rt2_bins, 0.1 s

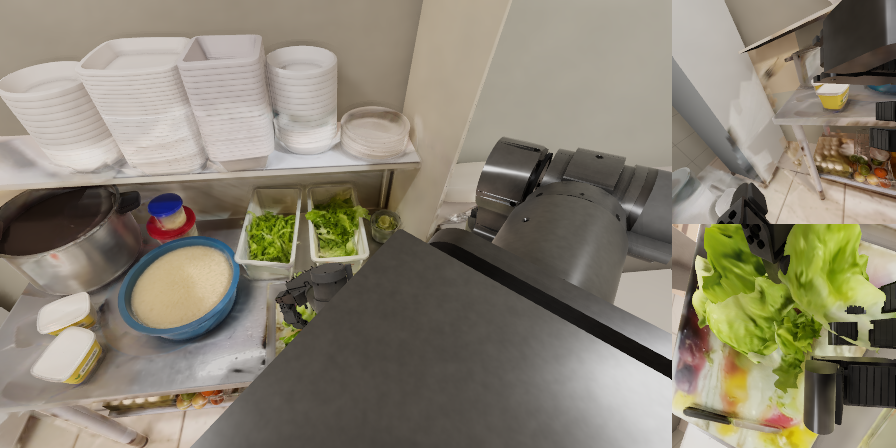R 356 -316 79, -37 24 -90, -48 77 41, 48, tips -58 -62 140, -75 -127 141, -43 -129 132, -6 -90 64. L 437 390 193, 80 33 -50, 32 -94 -11, 129, tips -62 47 147, -94 191 126, -74 219 119, -11 105 32. Base. Head -48 48. Camera 36 -44 893, 43 -53 -73, -77 -64 1

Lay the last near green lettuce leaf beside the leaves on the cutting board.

0 126 129 122 127 129 131 159 128 128 128 128 128 128 128 128 128 128 128 128 128 128 128 128 128 128 0 128 128 128 128 128 128 128 128 128 128 128 128 128 128 128 128 128
